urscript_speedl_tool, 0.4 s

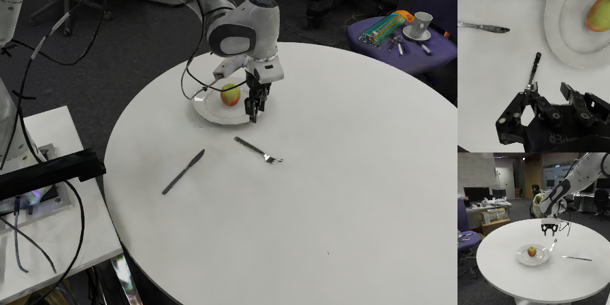R 86 739 845, 2 100 -2, 44 1 90, 55. Camera 852, 0 73 68, 100 0 0

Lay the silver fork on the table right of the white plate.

speedl(in_tool([-0.054, -0.041, 0.019, 0.00, 0.01, 0.29]), a=5)
rq_move(94)
